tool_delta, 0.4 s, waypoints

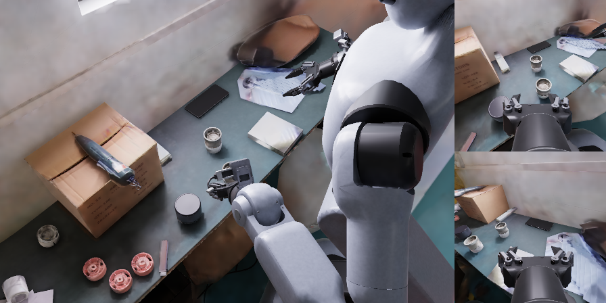R 183 829 1042, -80 58 14, 18 1 98, 90. L -3 881 701, -21 64 74, 96 -1 28, 74. Camera 1018, 0 74 68, 100 0 0

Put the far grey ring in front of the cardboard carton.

L518533547489498508501
